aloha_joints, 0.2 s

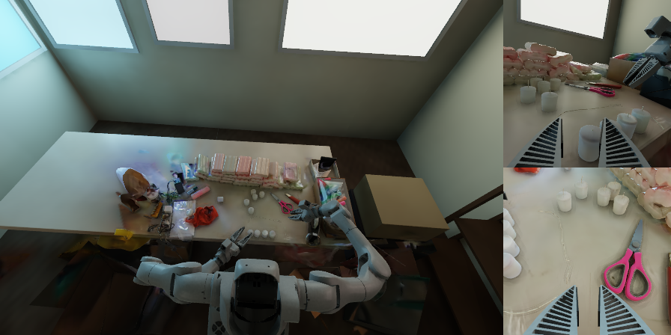R joints -25 -70 -37 -99 29 -28 54, 516 -232 71, 23 55 -80, 92 -38 0, 28. L joints 25 62 106 -102 -35 -48 34, 393 50 57, 79 -59 -16, -58 -81 12, 53. Camera -114 29 1327, 63 1 -78, 6 -100 3
[0.429, 1.083, 1.846, -1.788, -0.606, -0.834, 0.588, 0.45, -0.439, -1.227, -0.651, -1.723, 0.506, -0.488, 0.949, 0.24]

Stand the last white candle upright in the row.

[0.439, 1.102, 1.850, -1.884, -0.677, -0.821, 0.645, 0.45, -0.439, -1.227, -0.651, -1.723, 0.506, -0.488, 0.949, 0.25]
